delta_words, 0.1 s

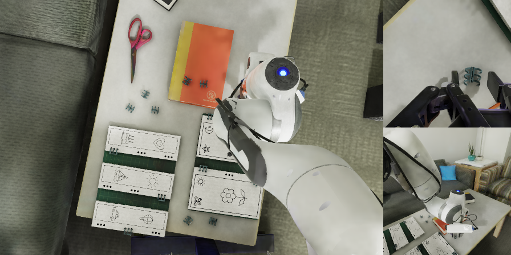R 206 941 133, 0 100 -1, -77 0 -64, 42. Camera 965, 5 100 5, 100 -5 0

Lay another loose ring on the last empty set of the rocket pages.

R left 1 down 6 away 1 tipaway 0 close 1
